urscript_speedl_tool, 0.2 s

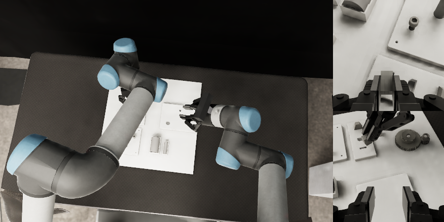R 66 1220 325, -65 71 27, 38 -1 93, 28. L -119 1319 364, 10 82 -56, -98 -3 -22, 12. Camera 1381, 0 97 26, 100 0 0

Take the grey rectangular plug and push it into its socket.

speedl(in_tool([0.000, 0.000, 0.000, 0.00, 0.00, 0.00]), a=5) # right
rq_move(170) # right
speedl(in_tool([0.013, 0.062, -0.004, -0.39, 0.21, 0.59]), a=5) # left
rq_move(255) # left
